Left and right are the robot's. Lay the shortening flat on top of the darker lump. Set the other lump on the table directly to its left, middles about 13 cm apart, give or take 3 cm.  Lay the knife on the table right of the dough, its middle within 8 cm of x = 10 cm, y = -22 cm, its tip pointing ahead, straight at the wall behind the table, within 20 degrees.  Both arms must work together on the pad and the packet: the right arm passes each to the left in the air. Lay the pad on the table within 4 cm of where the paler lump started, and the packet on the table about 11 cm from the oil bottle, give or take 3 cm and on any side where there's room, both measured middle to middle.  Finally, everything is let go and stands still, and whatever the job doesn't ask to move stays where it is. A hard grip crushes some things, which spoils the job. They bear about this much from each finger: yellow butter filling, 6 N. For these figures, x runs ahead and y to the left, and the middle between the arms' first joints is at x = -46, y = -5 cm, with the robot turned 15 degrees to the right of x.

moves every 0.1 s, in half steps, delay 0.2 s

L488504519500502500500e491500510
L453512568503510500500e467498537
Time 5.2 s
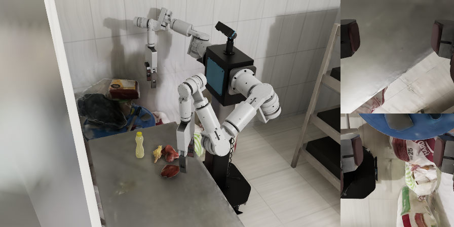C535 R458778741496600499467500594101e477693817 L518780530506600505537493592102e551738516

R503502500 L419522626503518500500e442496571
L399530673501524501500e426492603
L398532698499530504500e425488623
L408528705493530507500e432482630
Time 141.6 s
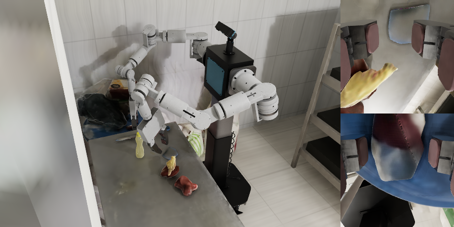C535 R429851702501600501501499600089e459706768 L484790573522593529557464574053e533720540

R500504500
R500504500
R499504499
R499506499
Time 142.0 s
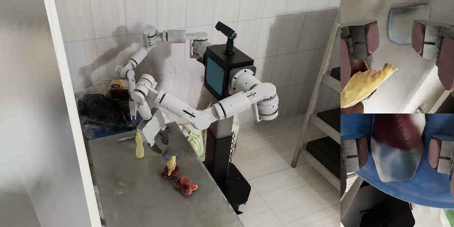C535 R429852702501600501501499600089e459707768 L484790573522593529557464574053e533720540

R500500500
R500500500
R497500500
R500496500
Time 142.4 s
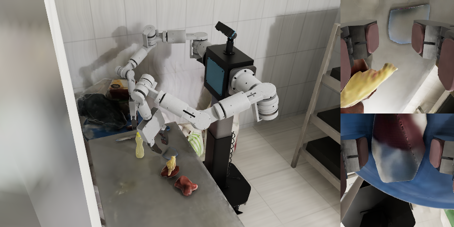C535 R429852702501600501501499600089e458707768 L484790573522593529557464574053e533720540

R501496501
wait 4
R500500500500500500490
R500502500500500500490
R500504500500500500489
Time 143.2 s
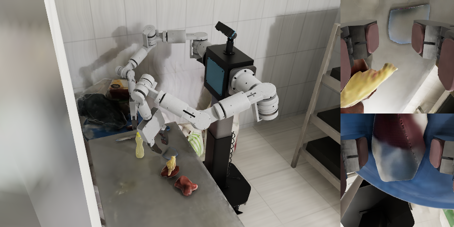C535 R429852702501600501500499600078e458707768 L484790573522593529557464574053e533720540

R500504500500500500491
R500504500500500500510
hold
R499500499501492499500
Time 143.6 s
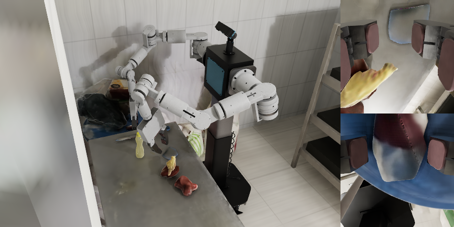C535 R429852702501600501500499600065e458707768 L484790573522593529557464574053e533720540

R499500499501484499500
R499500499500474500500
R501502501500466500500
R501502501500466500500
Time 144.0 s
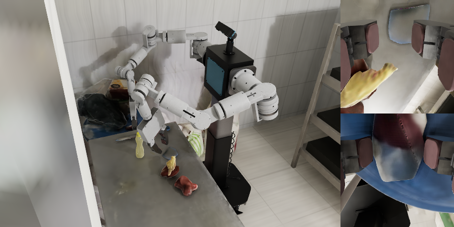C535 R428852701501600501489499599066e458707767 L484790573522593529557464574053e533720540

R500500503500466500500
R500500503500464500500
R500500500499464499500
R500500500499466499500
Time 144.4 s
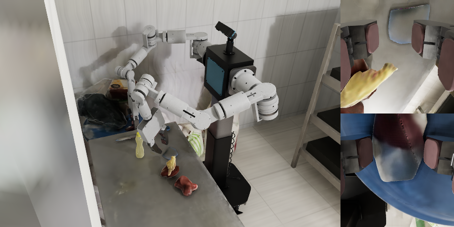C535 R428852701500600501462499593066e458707767 L484790573522593529557464574053e533720540

R501502501500466500500
R501502501500466500500
R500502500500466500500
R500500500499464499500
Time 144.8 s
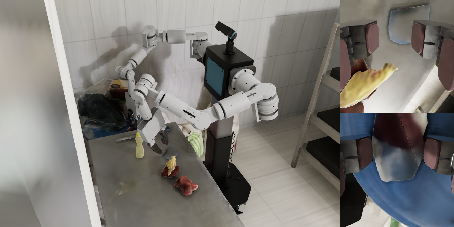C535 R428852701500600501439500579066e458708768 L484790573522593529557464574053e533720540

R500500500499464499500
R499502501500466500500
R500500500500466500500
R500500500500466500500
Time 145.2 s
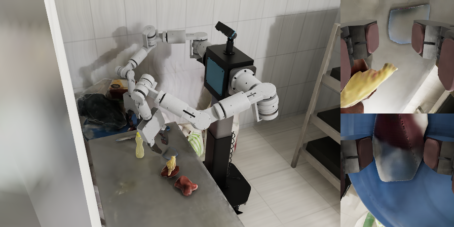C535 R428852701500600500419500559066e458708768 L484790573522593529557464574053e533720540

R500500500500464500500
R500500500499464499500
R500500500499466499500
R499500499500466500500
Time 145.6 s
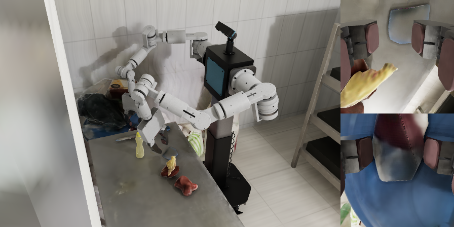C535 R428852701500600500406500534066e458708768 L484790573522593529557464574053e533720540

R500502497500466500500
R501502499500464500500
R501500499500464500500
R500500497499466499500
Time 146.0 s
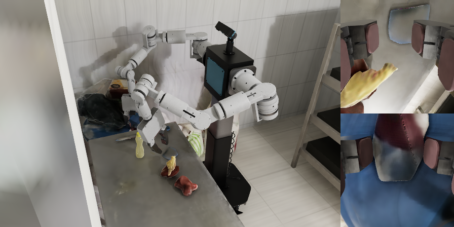C535 R428852701500600500400500508066e458709768 L484790573522593529557464574053e533720540

R500500497499466499500
R500500497500466500500
R500502497500464500500
R500502497500464500500
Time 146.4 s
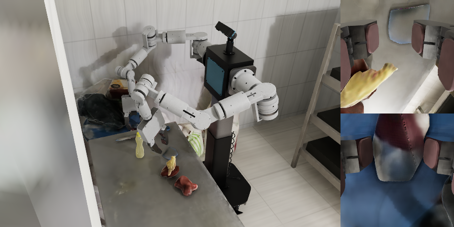C535 R428852700501600500402501480066e458709768 L484790573522593529557464574053e533720540

R500500497499466499500
R500500497499466499500
R500500497500466500500
R501500496500466500500
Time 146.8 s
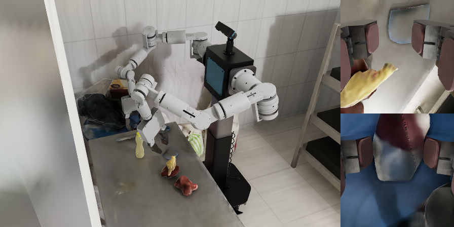C535 R428852699501600500411501454066e458710768 L484790573522593529557464574053e533720540

R500500497500466500500
R500500497500464500500
R501502496499464499500
R501502496499482499500
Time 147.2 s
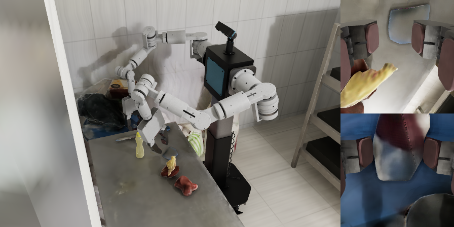C535 R428852699501600500427501431066e458710768 L484790573522593529557464574053e533720540

R500500497500484500500
R500500497500470500500
R503500497500480500500
hold
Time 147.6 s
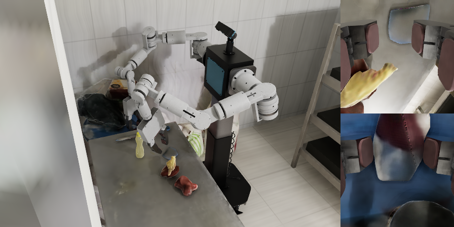C535 R428852698501600500442501418066e458710767 L484790573522593529557464574053e533720540

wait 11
R501500499
R503502497
R504502498
R504500498
R504500496
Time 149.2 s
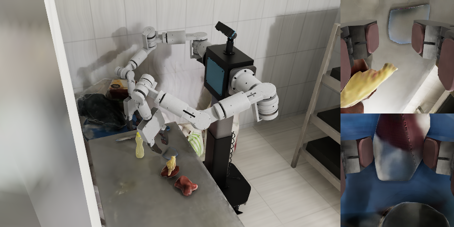C535 R428852698501600500444501417066e458710767 L484790573522593529557464574053e533720540

R503500497
R503500497
R503500497
R504500498
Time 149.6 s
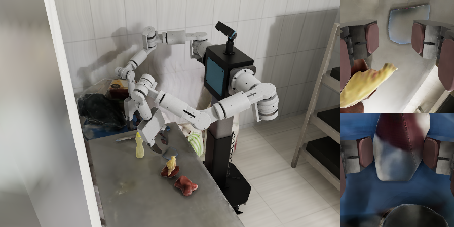C535 R429852697501600500444501417066e458710767 L484790573522593529557464574053e533720540

R504500498
R503500497
R503500497
hold
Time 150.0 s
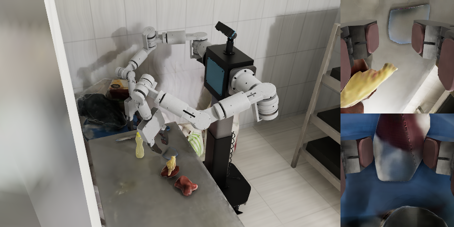C535 R430852697501600500444501417066e458710766 L484790573522593529557464574053e533720540

hold
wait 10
R500498500500500500513
R500496500500500500513
R500494500500500500516
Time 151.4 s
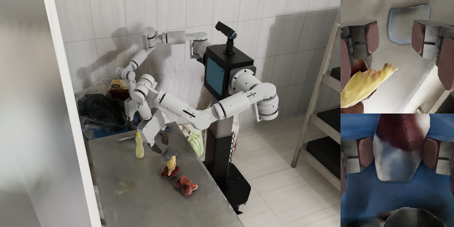C535 R430852697501600500444501417075e458710766 L484790573522593529557464574053e533720540

R500494500500500500514
R507492495500502500500
R511492491500504500500
R512494489500504500500
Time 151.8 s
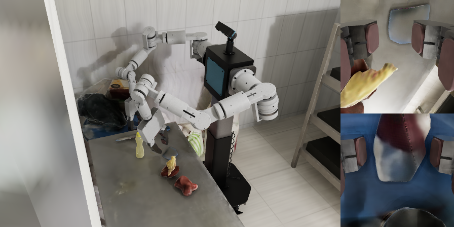C535 R431851696501600500443501418091e458710766 L484790573522593529557464574053e533720540

R514498491500504500500
R512498492501504499500
R511498494501504499500
R511498491
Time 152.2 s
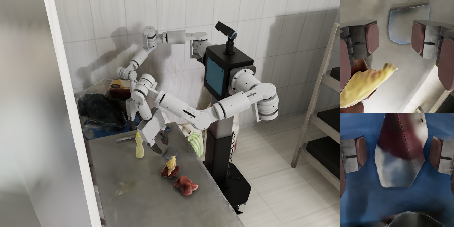C535 R434850694502600501441502419092e458709765 L484790573522593529557464574053e533720540

R509498492500504500500
R508500494
R507500495
R505498497500502500500
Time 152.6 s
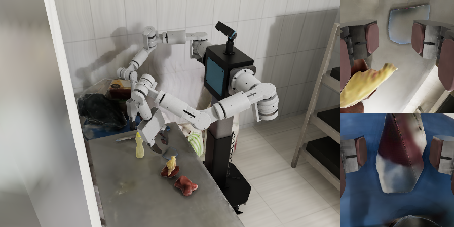C535 R436850693502600501438502421092e458709764 L484790573522593529557464574053e533720540

R505498497
R505500497
R505500497500502500500
R504498496
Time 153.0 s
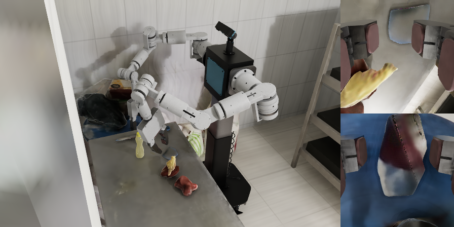C535 R437850692502600501437502422092e458709763 L484790573522593529557464574053e533720540

R504500496
R504500498500502500500
R504498498
R503500497
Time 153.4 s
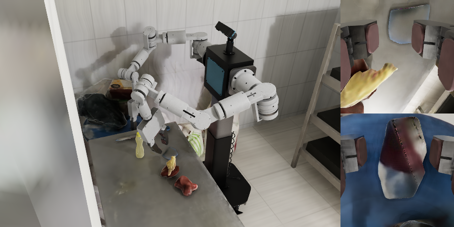C535 R438850692502600501436502423092e458709763 L484790573522593529557464574053e533720540

R503500497500502500500
R504500498
R504500498
R504498496500502500500
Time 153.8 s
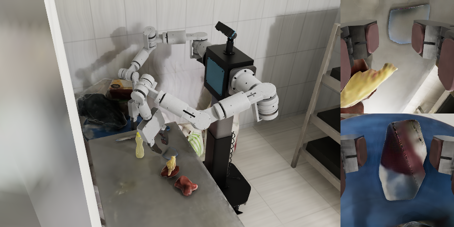C535 R439850691502600501435502424092e458709763 L484790573522593529557464574053e533720540

R503498497
hold
hold
hold
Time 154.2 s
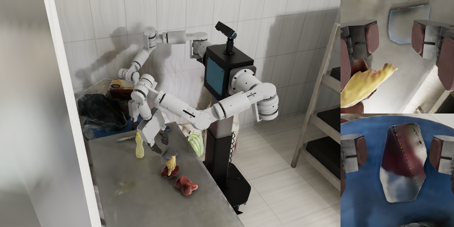C535 R440850691502600501435502424092e459709762 L484790573522593529557464574053e533720540

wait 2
R500508497500504500500e500506492
R498520490501508499500e499514483
R499522489501506499500e500516482
R500512494e501508493
hold
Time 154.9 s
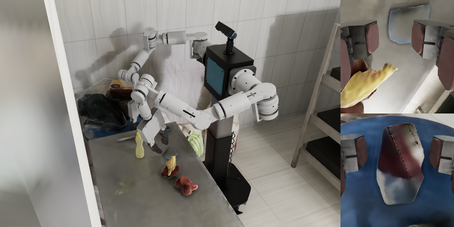C535 R439852689502600502432503427092e459710760 L484790573522593529557464574053e533720540

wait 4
R500502500
R500504500
hold
R500502500
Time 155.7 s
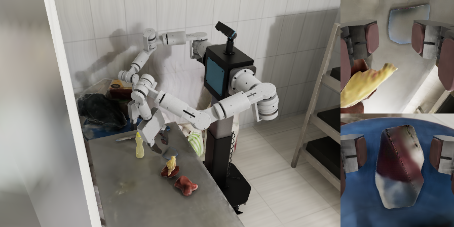C535 R439853689502600502432503427092e459711759 L484790573522593529557464574053e533720540

R500504500
R500504500
R500504500
hold
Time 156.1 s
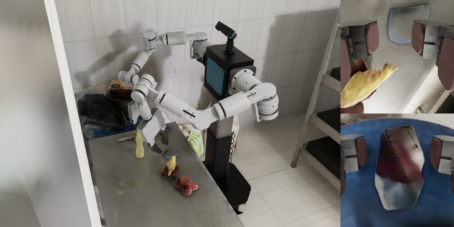C535 R439853689503600502432503427092e459711759 L484790573522593529557464574053e533720540

R500502500
R500502500
R500504500
hold
R500504500
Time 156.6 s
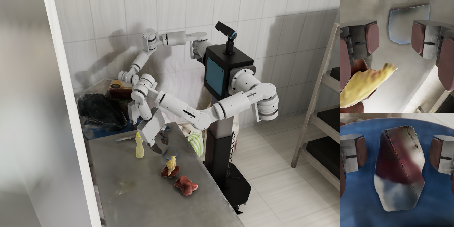C535 R439854689503600501432503427092e459712759 L484790573522593529557464574053e533720540

hold
R500502500
R500504500
hold
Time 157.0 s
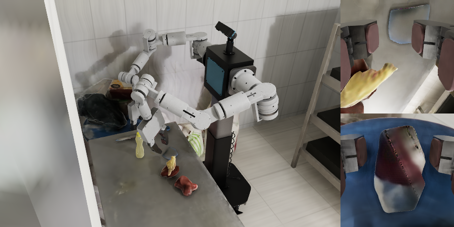C535 R439855689503600502432503427092e459712759 L484790573522593529557464574053e533720540

R500502500
R500500500
hold
hold
R500498500
R501496499
R501494501
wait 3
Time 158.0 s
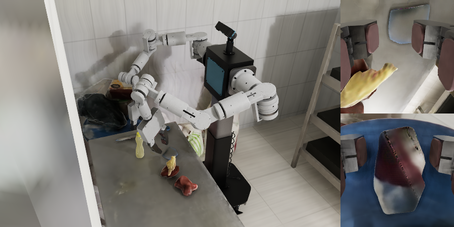C535 R440855689503600501432503427092e459712759 L484790573522593529557464574053e533720540

hold
R499500499500500500494
R500500500500500500494
hold
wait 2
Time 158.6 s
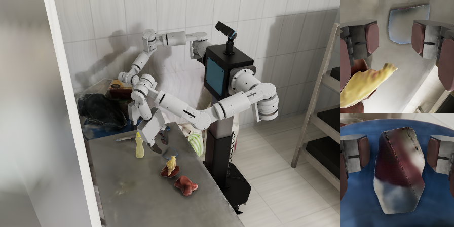C535 R440855689503600501432503427084e459712759 L484790573522593529557464574053e533720540

R500502500500500500494
R500502500500500500494
R500500500500500500494
R500498500500500500494
R500500500500500500493
R500502500500500500494
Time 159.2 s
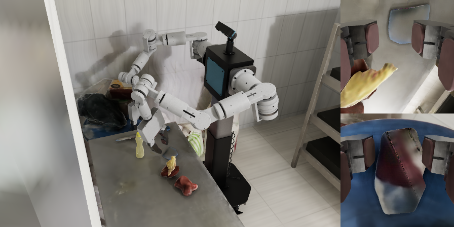C535 R440855689503600501432503427071e459712759 L484790573522593529557464574053e533720540

R500500500500500500494
R500498500500500500494
R500500500500500500496
R501500499500500500492
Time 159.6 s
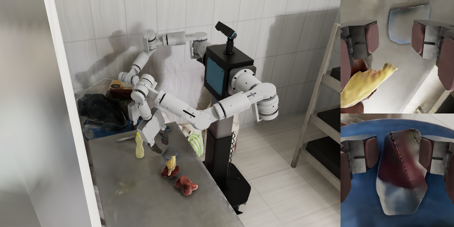C535 R440855689503600501432503427057e459712759 L484790573522593529557464574053e533720540

R500500500500500500511
hold
hold
hold
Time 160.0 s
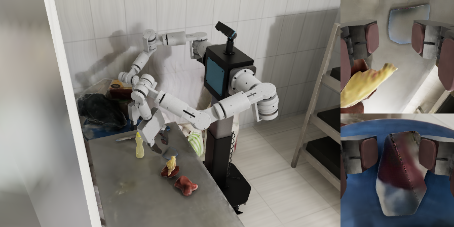C535 R440855689503600501432503427049e459712759 L484790573522593529557464574053e533720540

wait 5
R500498500
R499496499
R499494499
R500492500
R500490500
R500488500
R500484500
